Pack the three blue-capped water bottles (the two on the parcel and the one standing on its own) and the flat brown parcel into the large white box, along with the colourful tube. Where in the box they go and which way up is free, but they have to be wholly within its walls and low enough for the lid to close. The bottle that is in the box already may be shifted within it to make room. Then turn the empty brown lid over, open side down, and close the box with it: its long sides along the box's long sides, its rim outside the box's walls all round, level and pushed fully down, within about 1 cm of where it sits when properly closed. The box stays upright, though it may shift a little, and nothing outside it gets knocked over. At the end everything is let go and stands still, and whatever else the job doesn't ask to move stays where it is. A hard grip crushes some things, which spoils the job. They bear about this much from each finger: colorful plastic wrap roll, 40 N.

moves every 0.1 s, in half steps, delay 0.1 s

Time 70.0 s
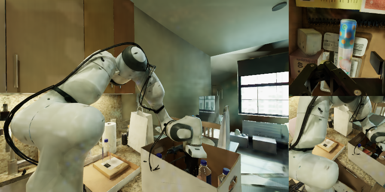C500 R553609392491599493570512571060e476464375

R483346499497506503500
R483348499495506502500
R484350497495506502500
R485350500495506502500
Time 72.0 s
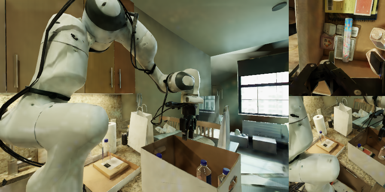C500 R551555394489599492571514569060e462441347

hold
hold
hold
R496500509500496500500e498500499
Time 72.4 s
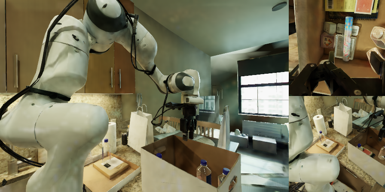C500 R551556394489599491571514569060e461441348

R485502537501482498500e496500505
R467508577503460497500e491502516
R442516625505434494500e484506526
R416524668508408493500e477508536
R385532700510388489500e470512546
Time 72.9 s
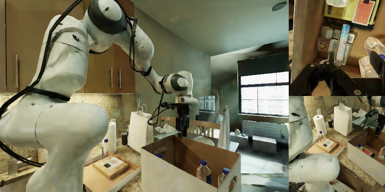C500 R543556408493599490552512585060e459442351

R352538720510372489500e465514552
R317540728511360490500e458516553
R367532659508396493500e472512538
R345530655510392493500e468514536
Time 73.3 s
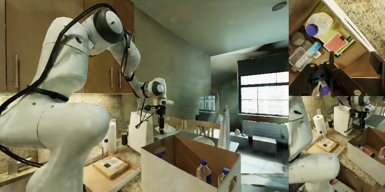C500 R516561441503600492493508599060e454443357

R314528654511378494500e465514532
R256528669516360494500e456514533
R308522625513396495500e464510525
R286524610512394497500e462512524
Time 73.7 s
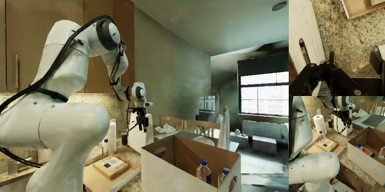C500 R484564464507600501439504579060e447445361

R277520595514388498500e463512523
R245518589516380499500e459512521
R235514573518384499500e456512519
R258512551516398499500e459512516
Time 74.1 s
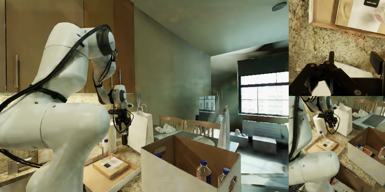C500 R446567476504599510406501535060e441447364

R312508534516416499500e470510513
R382506522512442499500e484508510
R446504517509464500500e495504506
R486502516506480501500
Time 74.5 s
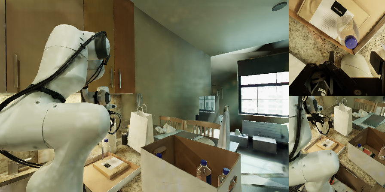C500 R421567479500599515400500502060e436448365

R504502515506488501500
R505502513506492501500
R506504511506494501500
R504504511506494501500
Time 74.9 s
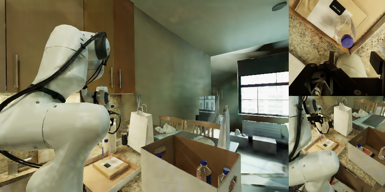C500 R420567480500599516400500499060e436448366

R506504507504496502500
R503504503
hold
R495500497
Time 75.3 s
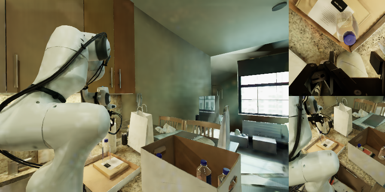C500 R422568481500598517400501497060e436448366

R494500495
R494500495
R498500495
R500500496
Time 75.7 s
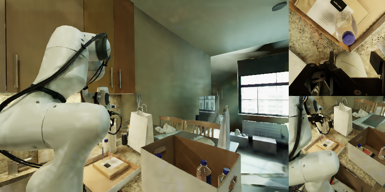C500 R421568481500598517400500497060e436448366

R500500496
R500500496
R500498496
R496522498
R496548500
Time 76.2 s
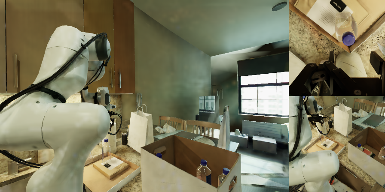C500 R421568481499599517400500497060e436449367

R494568504
R495578506
R496574509
R495560511
